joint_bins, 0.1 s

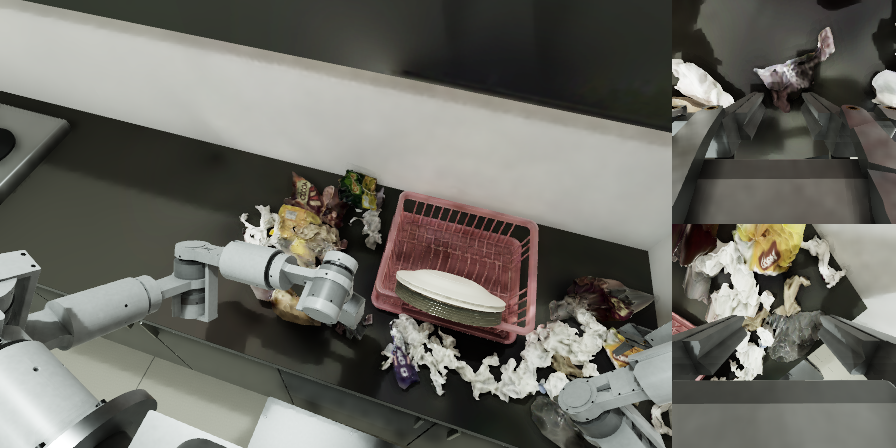R joints 141 -93 -39 -111 -51 138 -15, 399 -492 162, 0 -3 -100, -70 -71 2, 74. L joints 37 94 -28 -89 -45 105 -79, 340 91 36, 5 0 -100, -22 -98 -1, 43. Camera 15 -10 981, 53 18 -83, 33 -94 0

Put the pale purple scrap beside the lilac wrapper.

128 128 128 128 128 128 128 255 129 128 129 129 129 126 128 154
